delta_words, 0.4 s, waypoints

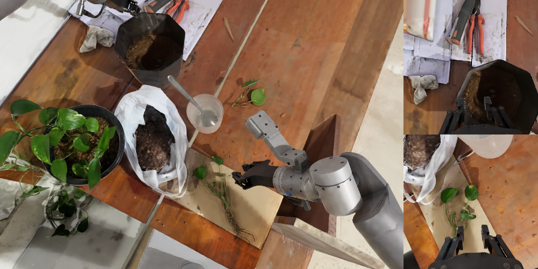R 96 671 117, -46 86 24, 78 26 57, 27. L -170 548 474, 16 90 41, 94 0 -35, 32. Camera 769, 0 95 30, 100 0 0

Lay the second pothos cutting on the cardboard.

R right 19 up 22 away 66 tipaway 11 ccw 20 tipright 13 open 1 L right 0 open 1
